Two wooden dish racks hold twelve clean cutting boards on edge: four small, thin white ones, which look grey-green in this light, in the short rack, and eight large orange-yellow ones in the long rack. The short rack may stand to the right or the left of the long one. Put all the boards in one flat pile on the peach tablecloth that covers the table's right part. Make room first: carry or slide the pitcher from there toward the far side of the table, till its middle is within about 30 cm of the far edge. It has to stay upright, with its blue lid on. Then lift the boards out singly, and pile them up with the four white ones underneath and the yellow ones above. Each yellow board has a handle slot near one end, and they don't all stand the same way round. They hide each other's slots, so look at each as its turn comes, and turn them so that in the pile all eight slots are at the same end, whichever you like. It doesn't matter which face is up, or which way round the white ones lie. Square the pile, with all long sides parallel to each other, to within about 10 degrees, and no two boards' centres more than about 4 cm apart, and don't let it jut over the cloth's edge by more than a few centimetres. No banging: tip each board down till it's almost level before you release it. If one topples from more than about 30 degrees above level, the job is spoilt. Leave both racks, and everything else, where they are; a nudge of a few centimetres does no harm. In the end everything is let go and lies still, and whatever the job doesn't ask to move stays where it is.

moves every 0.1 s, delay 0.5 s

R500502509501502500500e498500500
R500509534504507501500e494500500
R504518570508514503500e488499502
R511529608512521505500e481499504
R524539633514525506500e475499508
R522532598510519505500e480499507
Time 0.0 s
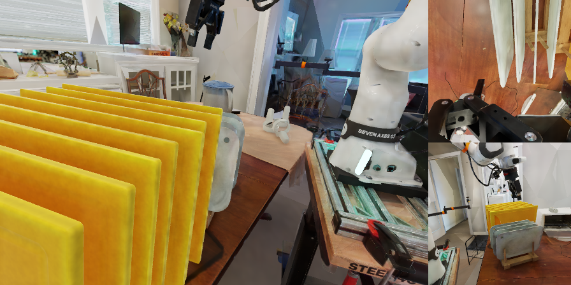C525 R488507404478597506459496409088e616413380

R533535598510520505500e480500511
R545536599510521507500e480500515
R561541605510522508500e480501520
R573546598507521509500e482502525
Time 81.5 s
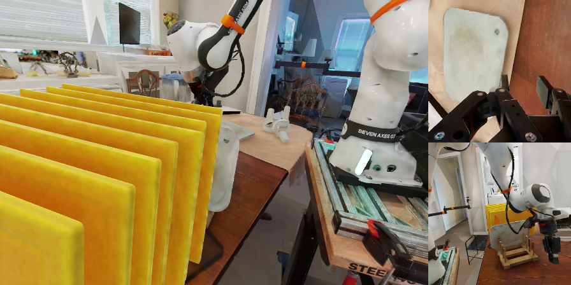C525 R499562461530586541453551428038e565429403

R511455435484494512500
R511455436484494512500
R510455434484494511500
R511462440485495509500
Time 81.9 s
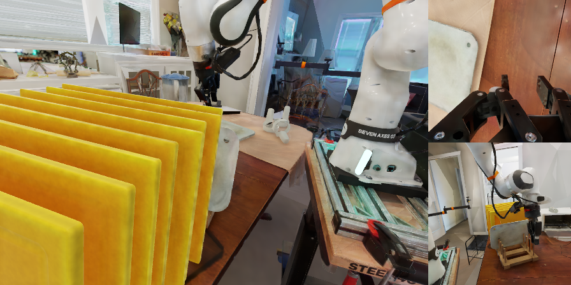C525 R501549439519594527454533417038e582419395

R511468446487496507500
R510474452488497506500
R508483466491498505500
R506490465490498504500
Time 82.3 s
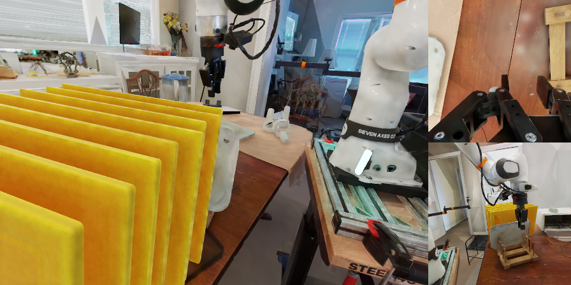C525 R502538422509599513458516411038e597414388

R506495461489498504500
R505497457487498504500
R504497464489498504500
R503496469491499504500
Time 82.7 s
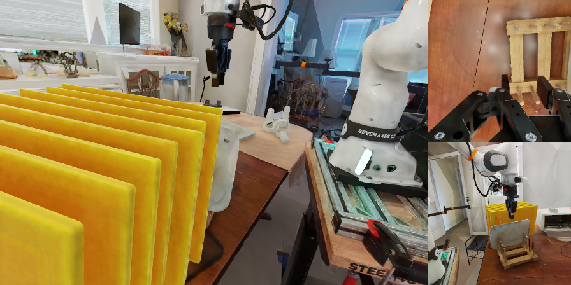C525 R503528405501600501463501407038e609413384

R502496474492500504500
R501497477492500504500
R500497480493500504500
R499498484494501504500
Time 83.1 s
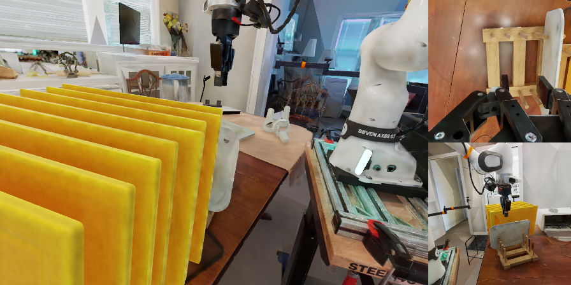C525 R505527391498599489468489406038e614413383

R498498488495501504500
R498498490495502504500
R497498492496502504500
R496498493496502504500
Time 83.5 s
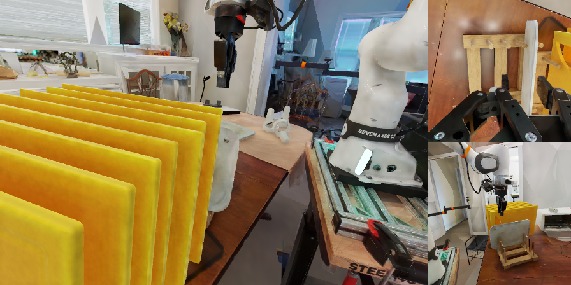C525 R506527384497598483471483406038e616413382

R496498493496502504500
R495498495496503504500
R495498498497503504500
R495498501498503504500
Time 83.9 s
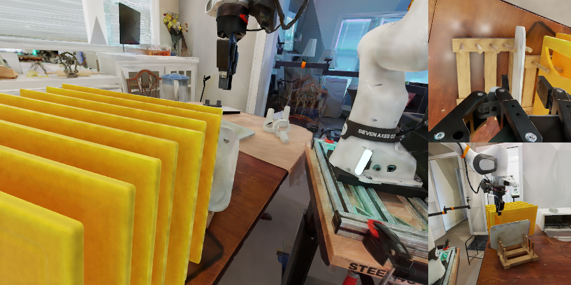C525 R507527379497598478473479406038e618413383

R494498502498504504500
R494498502498504504500
R494498502499504503500
R496499502499503502500
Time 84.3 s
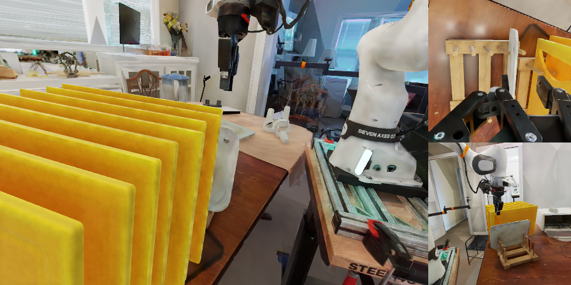C525 R507527377497597476474476406038e618413383

R497499501
hold
hold
hold
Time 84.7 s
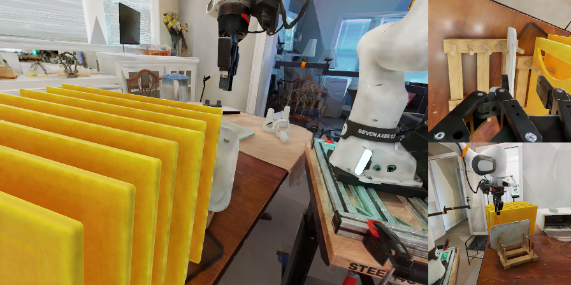C525 R507526376495597476473475407038e618413383

hold
R486505502
R472510504
R466513505
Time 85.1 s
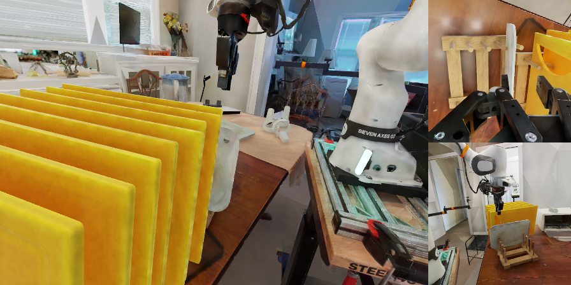C525 R506526377493597475472474408038e619413383

R457519505
R451523506
R453523505
R453528505
R453532504
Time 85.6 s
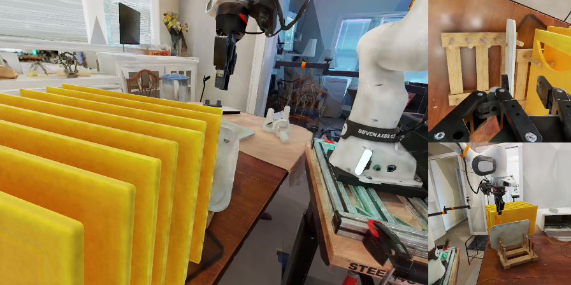C525 R503526378492597475472474408038e617413383

R463526503
R471534499
R477540495
R482540493
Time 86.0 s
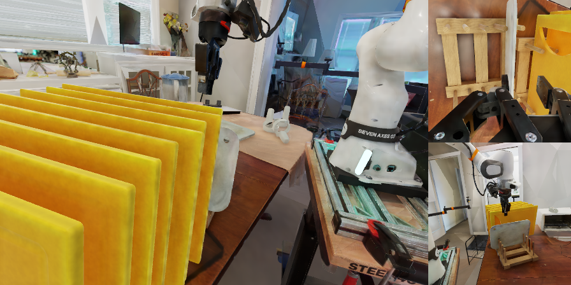C525 R492532379491597476471474408038e603413385

R485545489
R487548487
R489543487
R490537489
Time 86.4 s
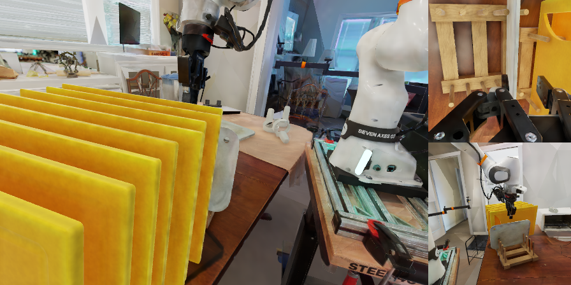C525 R484540380492597476470475408038e591415386

R491527491
R491519493
R492512495
R492507496
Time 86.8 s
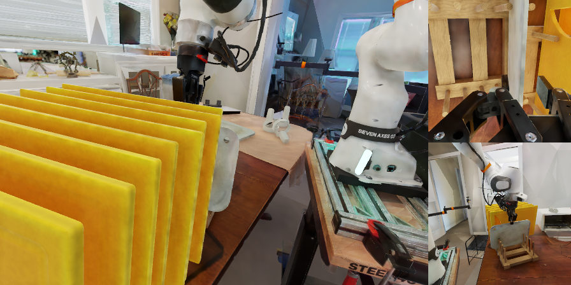C525 R482551377492597476470475408038e582417386

R493505496499498500462
R493505496499498500462
R494506496499498500464
R495506496499498500475
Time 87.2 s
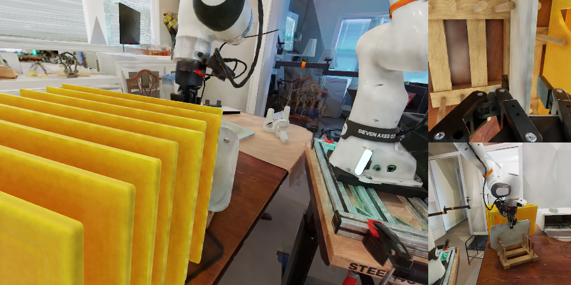C525 R482557376493597476470475408038e577419386

R496505498499499500485
R498504500499499500494
R498504500499499500493
R498503500500500500493
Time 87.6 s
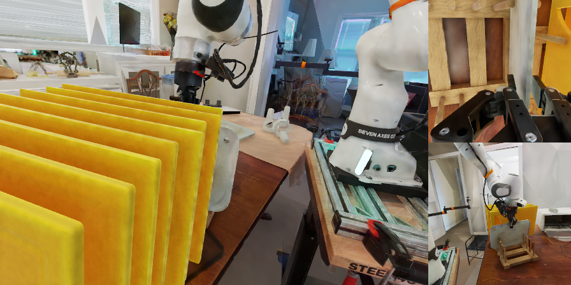C525 R481557375493597476471475408015e577420386

R498503499
R498503499
R498503499
R498503499
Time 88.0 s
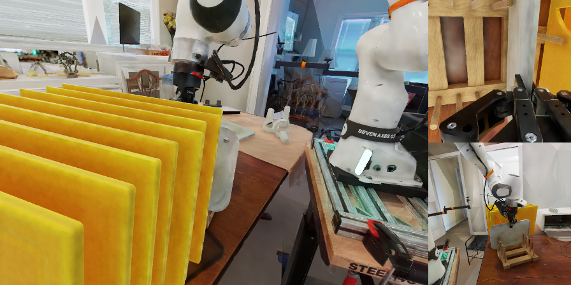C525 R481558375493597475472474408006e576420386

R498499501
R499494502
R500474507
R502453512
R506432518
R512416522
R515430519
R519431519501502498493
R521434519502502497493
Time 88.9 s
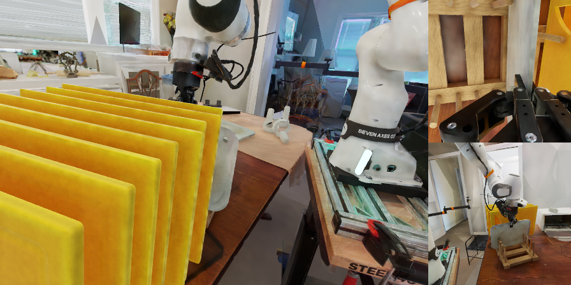C525 R479556376492596475472474408006e578419387

R519450516502502496493
R517464513502502497493
R516478509502503497493
R515487507502503497493
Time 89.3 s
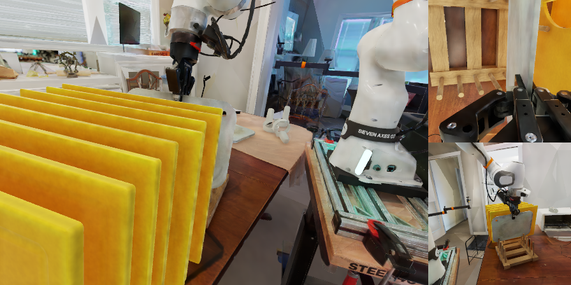C525 R478540379491596473474472408006e585416387

R515490507502503496493
R515490507502503496493
R512489506502502498493
R508490504
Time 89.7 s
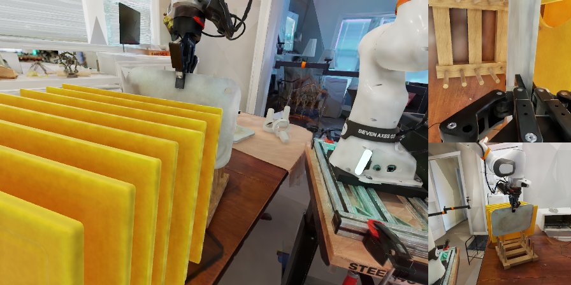C525 R479528382491596473475471408006e593414387

R506493501
R504498499
R503502498
R501503498
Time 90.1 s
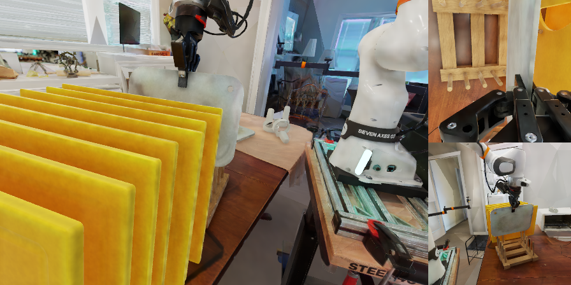C525 R481527383493596474473473408006e594414386

R499503499
R497502499
R496501500
R496501500
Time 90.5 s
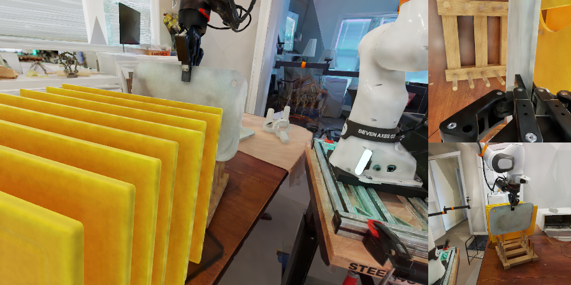C525 R483524384493597475472474408006e597414386

R496501501
R496501501
R496501501
R496501500
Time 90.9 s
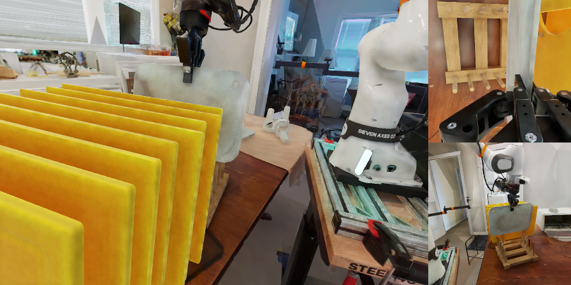C525 R484525383493597475472474408006e597414386

R499497515504502499493
R501494530508503498493
R504490542510504497493
R504490534508504497493
R507489536508504496493
R511489538509505494493
R513488544510505493493
R512489534507504494493
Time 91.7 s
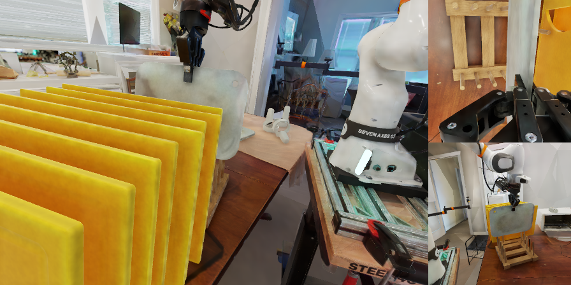C525 R483524390494598482470480407006e597414387

R512492536507504494493
R513496539509505494493
R514498545511505493493
R512499535508504494493
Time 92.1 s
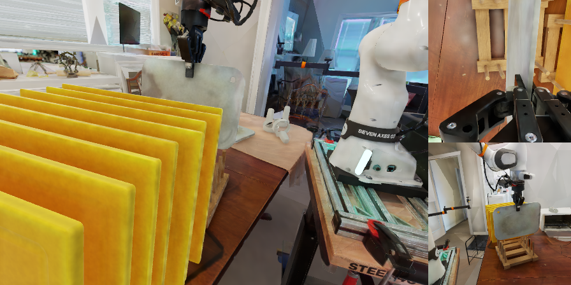C525 R484523401495600492466491406006e597414387

R511503535507504493493
R510507538508505493493
R510511544510506492493
R508510535507505493493
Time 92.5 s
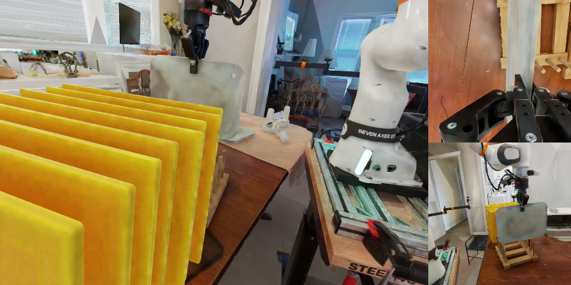C525 R486522413498600502462501408006e597414388

R507512536507504493493
R507514538508505493493
R508516544509505492493
R507513534507504493493
